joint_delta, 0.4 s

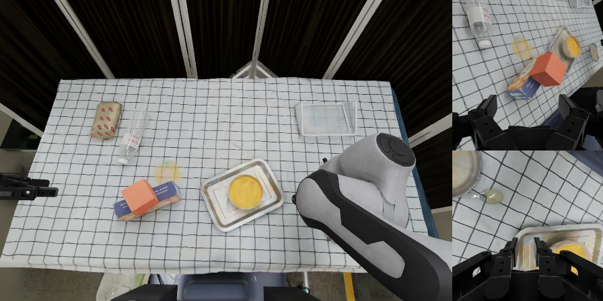R joints 24 -15 -27 -160 8 142 101, 355 -225 142, -7 20 -98, -44 87 21, 21. L joints 12 -9 33 -139 -31 105 32, 345 420 243, 14 -65 -75, -36 -73 58, 78. Camera 219 -12 833, 37 0 -93, 2 -100 1

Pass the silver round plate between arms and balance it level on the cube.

R452509432501473477415500 L500500500500500500500499
